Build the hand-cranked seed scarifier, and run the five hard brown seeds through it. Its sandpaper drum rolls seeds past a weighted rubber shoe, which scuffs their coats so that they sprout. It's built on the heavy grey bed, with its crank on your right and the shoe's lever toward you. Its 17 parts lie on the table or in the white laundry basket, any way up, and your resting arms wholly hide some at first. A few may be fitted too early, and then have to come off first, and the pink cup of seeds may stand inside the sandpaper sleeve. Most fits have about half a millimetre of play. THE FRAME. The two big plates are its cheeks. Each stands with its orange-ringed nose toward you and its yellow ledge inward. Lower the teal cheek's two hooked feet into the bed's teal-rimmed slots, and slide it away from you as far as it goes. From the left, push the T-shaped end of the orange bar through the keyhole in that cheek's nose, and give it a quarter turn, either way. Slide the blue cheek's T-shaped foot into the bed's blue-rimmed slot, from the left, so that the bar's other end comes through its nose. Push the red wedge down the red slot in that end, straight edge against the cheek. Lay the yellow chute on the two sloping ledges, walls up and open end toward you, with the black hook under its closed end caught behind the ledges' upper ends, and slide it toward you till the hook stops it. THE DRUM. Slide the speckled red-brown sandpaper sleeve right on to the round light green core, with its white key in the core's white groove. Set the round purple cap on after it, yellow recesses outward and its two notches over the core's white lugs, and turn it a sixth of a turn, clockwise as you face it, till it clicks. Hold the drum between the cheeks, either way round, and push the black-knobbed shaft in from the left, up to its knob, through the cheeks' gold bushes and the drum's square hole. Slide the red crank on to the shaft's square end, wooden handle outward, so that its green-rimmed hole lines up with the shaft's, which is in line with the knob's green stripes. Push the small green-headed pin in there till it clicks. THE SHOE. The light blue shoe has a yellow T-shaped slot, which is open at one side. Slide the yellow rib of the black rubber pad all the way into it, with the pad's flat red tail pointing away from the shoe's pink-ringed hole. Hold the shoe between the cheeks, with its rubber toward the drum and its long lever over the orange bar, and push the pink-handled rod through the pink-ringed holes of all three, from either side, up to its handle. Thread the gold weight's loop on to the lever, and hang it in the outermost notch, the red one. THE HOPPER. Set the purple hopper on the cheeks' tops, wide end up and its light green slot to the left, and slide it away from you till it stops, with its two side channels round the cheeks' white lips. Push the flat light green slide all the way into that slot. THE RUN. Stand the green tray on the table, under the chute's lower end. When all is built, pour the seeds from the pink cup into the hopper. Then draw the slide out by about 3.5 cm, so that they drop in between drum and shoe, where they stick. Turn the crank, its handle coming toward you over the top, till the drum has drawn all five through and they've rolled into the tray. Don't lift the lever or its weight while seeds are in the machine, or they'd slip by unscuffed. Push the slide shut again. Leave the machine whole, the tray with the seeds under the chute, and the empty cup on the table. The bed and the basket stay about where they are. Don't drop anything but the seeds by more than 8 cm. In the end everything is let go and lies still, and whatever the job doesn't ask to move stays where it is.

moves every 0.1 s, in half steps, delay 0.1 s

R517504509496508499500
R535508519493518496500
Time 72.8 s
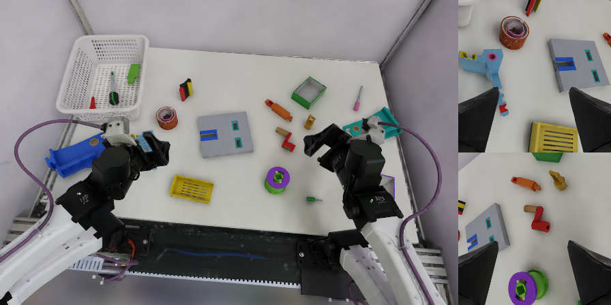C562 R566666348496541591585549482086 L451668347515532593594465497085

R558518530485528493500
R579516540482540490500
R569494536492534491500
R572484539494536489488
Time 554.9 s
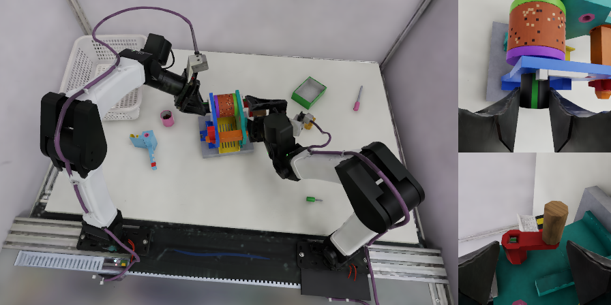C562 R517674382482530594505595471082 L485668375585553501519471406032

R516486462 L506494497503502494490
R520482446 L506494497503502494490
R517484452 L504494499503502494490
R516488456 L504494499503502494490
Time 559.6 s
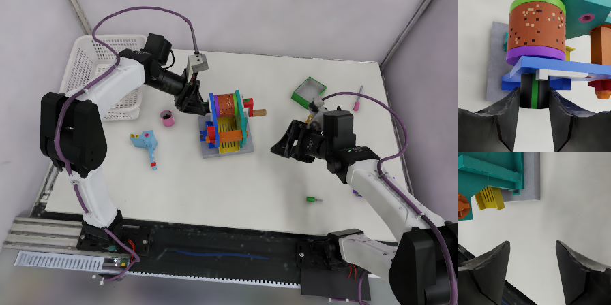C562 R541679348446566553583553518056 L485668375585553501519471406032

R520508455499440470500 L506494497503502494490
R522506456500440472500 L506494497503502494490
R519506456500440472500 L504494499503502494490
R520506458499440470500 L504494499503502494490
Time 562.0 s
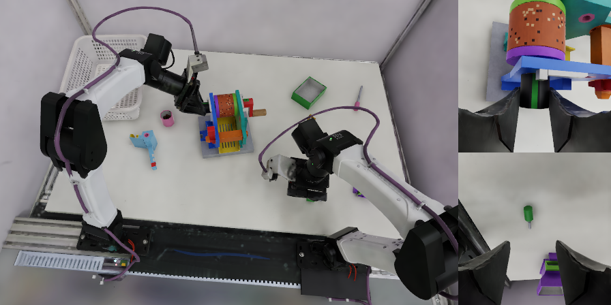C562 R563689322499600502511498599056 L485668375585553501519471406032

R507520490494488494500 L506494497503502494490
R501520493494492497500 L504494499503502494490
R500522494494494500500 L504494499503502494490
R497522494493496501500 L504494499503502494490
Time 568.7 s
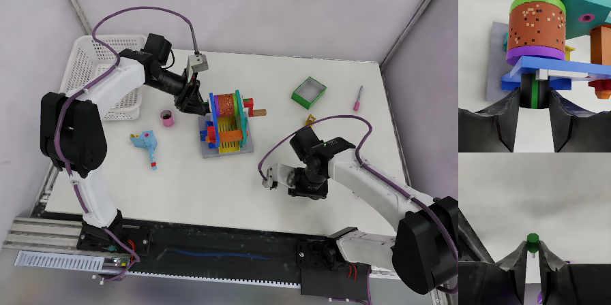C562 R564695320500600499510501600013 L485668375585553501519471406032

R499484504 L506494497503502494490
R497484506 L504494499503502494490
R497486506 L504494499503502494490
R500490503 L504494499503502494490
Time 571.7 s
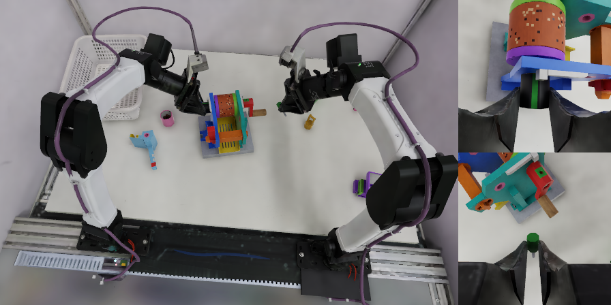C562 R534652374426559532544507590013 L485668375585553501519471406032

R437482573512504544490 L506494497503502494490
R432484564509502547490 L504494499503502494490
R423478562511498551490 L504494499503502494490
R419474552511494554490 L504494499503502494490
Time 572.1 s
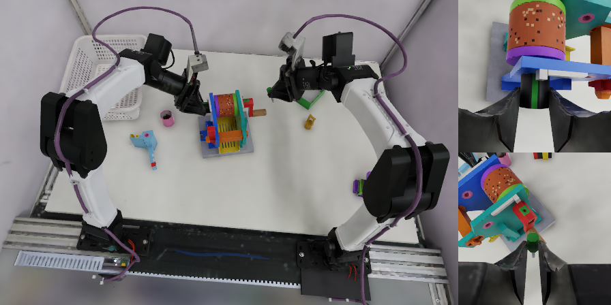C562 R527651384418543538547513587013 L485668375585553501519471406032

R420472542511492554490 L504494499503502494490
R443472528511492543490 L506494497503502494490
R450472515511490537490 L506494497503502494490
R456472507511488534490 L506494497503502494490
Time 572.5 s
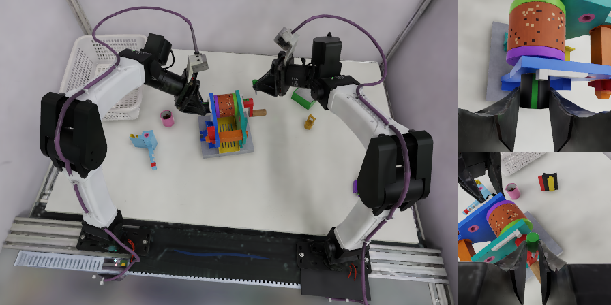C562 R518649389411525537543522588013 L485668375585553501519471406032

R463490500510488527490 L504494499503502494490
R472510494508490520490 L504494499503502494490
R482518493507492513490 L504494499503502494490
R487514493508494509490 L504494499503502494490
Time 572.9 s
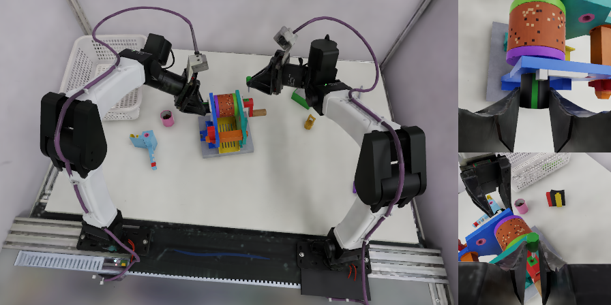C562 R514649389408516535538525589013 L485668375585553501519471406032

R492514494508494506490 L504494499503502494490
R493518493507494504490 L506494497503502494490
R493524493506496503490 L506494497503502494490
R494528491504496504490 L506494497503502494490
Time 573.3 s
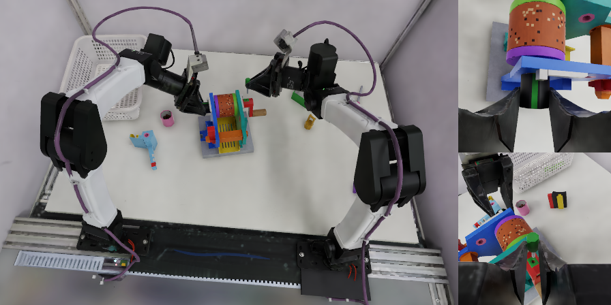C562 R514650388407514534537524590013 L485668375585553501519471406032

R494524494504496504490 L504494499503502494490
R493520496504496501490 L504494499503502494490
R494512497506496503490 L504494499503502494490
R494510497506496503490 L504494499503502494490
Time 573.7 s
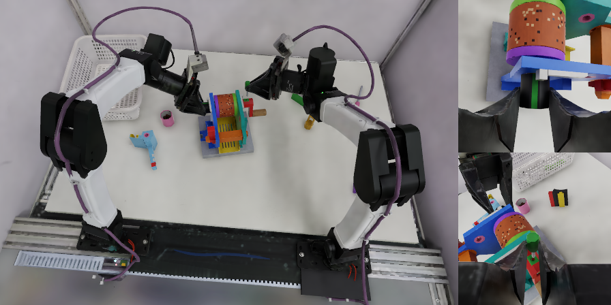C562 R514652388407514534537525590013 L485668375585553501519471406032

R494510497506496503490 L506494497503502494490
R496512496 L506494497503502494490
R496512496 L506494497503502494490
R497506497 L504494499503502494490
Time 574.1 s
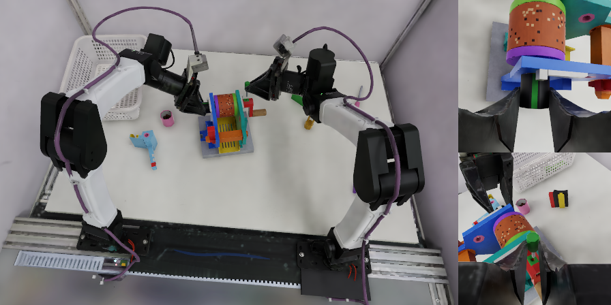C562 R513653388407513534536524590013 L485668375585553501519471406032

R496498499 L504494499503502494490
R497496500 L504494499503502494490
L504494499503502494490
L504494499503502494490
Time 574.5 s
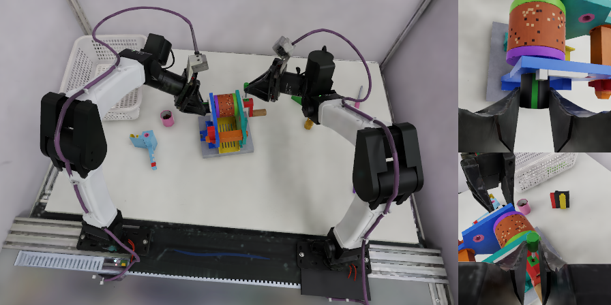C562 R513653388406511533535522591013 L485668375585553501519471406032

L504494499503502494490
L506494497503502494490
L506494497503502494490
R501504499 L506494497503502494490
R503508500 L504494499503502494490
R501510499 L504494499503502494490
R503510500 L504494499503502494490
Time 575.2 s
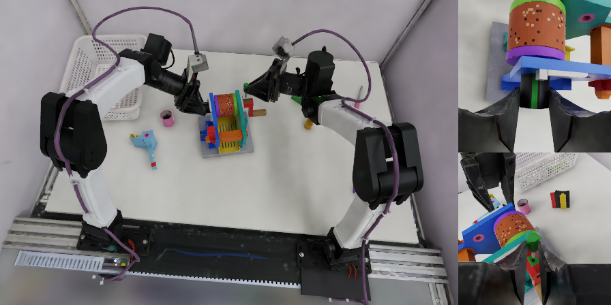C562 R513654387406512533535523591013 L485668375585553501519471406032

R503508500500502497490 L504494499503502494490
R501508501 L506494497503502494490
R501510501 L506494497503502494490
R503514500 L506494497503502494490
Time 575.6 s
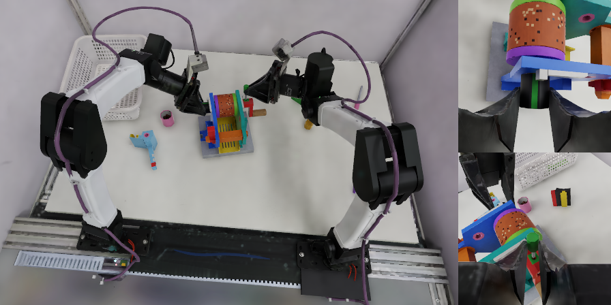C562 R513655387406512533535524591013 L485668375585553501519471406032

R503516500 L504494499503502494490
R501510501 L504494499503502494490
R501510501 L504494499503502494490
R501510501 L504494499503502494490
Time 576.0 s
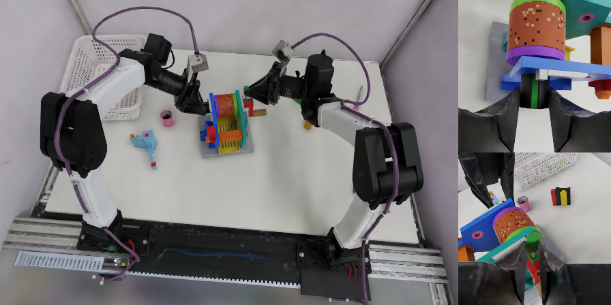C562 R513655387406512533535523591013 L485668375585553501519471406032

R501510501 L504494499503502494490
R501510501 L506494497503502494490
R501510501 L506494497503502494490
R501508501 L506494497503502494490
R501506501 L504494499503502494490
R501504501 L504494499503502494490
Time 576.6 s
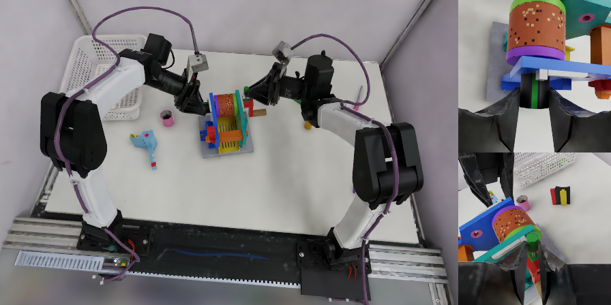C562 R513656387406512533535523591013 L485668375585553501519471406032

R501504501 L504494499503502494490
R501504501 L504494499503502494490
R501504501 L506494497503502494490
R501504501 L506494497503502494490
L506494497503502494490
R501508499 L504494499503502494490
R500512497 L504494499503502494490
R501516496 L504494499503502494490
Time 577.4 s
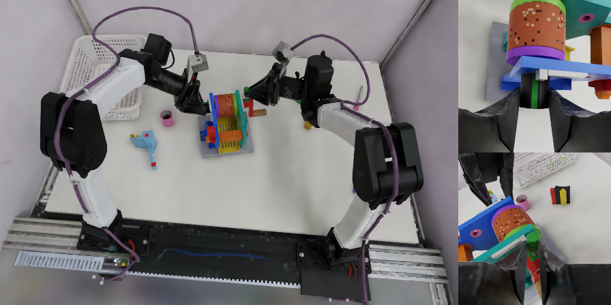C562 R513657386407513533535523591013 L485668375585553501519471406032

R500516497497500500490 L504494499503502494490
R501506499 L506494497503502494490
R500502500 L506494497503502494490
R500500500 L506494497503502494490
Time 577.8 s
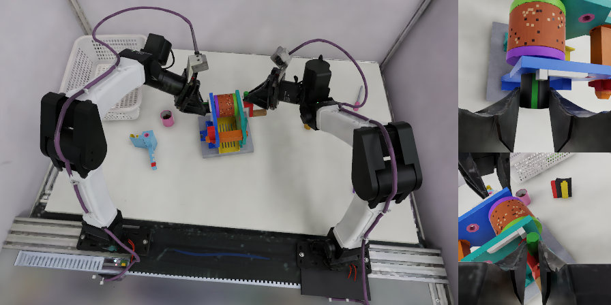C562 R513661386407515533536525590013 L485668375585553501519471406032

R501500499 L504494499503502494490
R501504499 L504494499503502494490
L504494499503502494490
L504494499503502494490
